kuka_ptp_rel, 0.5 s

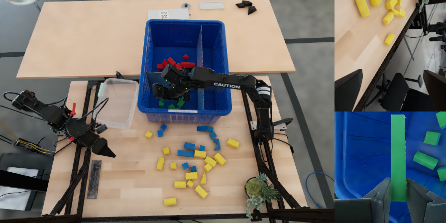R joints -16 114 107 -49 -2 67, 136 37 208, 11 55 -83, 17 -83 -53, 14. L joints -30 35 37 -38 2 -85, -127 255 224, -43 -70 -57, -36 -45 82, 67. Camera -334 20 1026, 44 0 -90, -2 -100 -1

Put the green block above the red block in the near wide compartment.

R: PTP_REL {A1 -3.84, A2 9.23, A3 -13.81, A4 24.49, A5 -5.99, A6 -2.36}
R: GRIP(0.0)
L: GRIP(67.6)
